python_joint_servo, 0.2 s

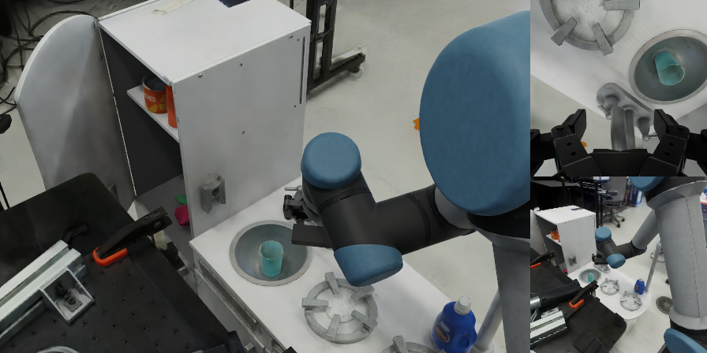R joints -194 -57 119 -174 -102 -153, 599 -67 150, 30 -30 -91, 69 72 -1, 68. Camera 118 403 914, 58 -41 -70, -58 -81 0
arm.servo_j([-3.388, -0.990, 2.078, -3.041, -1.787, -2.664])
arm.gripper.move(0.068)

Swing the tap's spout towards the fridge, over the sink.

arm.servo_j([-3.391, -0.982, 2.073, -3.044, -1.784, -2.666])
